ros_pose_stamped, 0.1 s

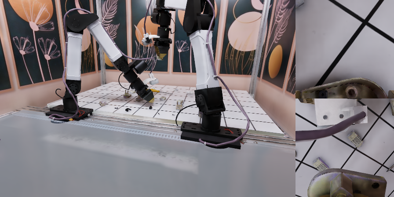R 270 -45 259, 14 14 -98, 78 59 19, 13. L 254 5 30, 37 -50 -78, -80 -60 1, 54. Camera -599 -283 295, 91 32 -28, 33 -94 0
right_pose: {position: {x: 0.2705, y: -0.0448, z: 0.2595}, orientation: {x: 0.442, y: 0.891, z: 0.094, w: 0.030}}
right_gripper: {position: 0.0128}
left_pose: {position: {x: 0.2542, y: 0.0047, z: 0.0303}, orientation: {x: 0.845, y: -0.420, z: 0.293, w: 0.152}}
left_gripper: {position: 0.0540}

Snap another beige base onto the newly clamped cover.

right_pose: {position: {x: 0.2710, y: -0.0462, z: 0.2636}, orientation: {x: 0.445, y: 0.889, z: 0.101, w: 0.038}}
right_gripper: {position: 0.0000}
left_pose: {position: {x: 0.2775, y: -0.0389, z: 0.0309}, orientation: {x: 0.839, y: -0.418, z: 0.312, w: 0.151}}
left_gripper: {position: 0.0130}
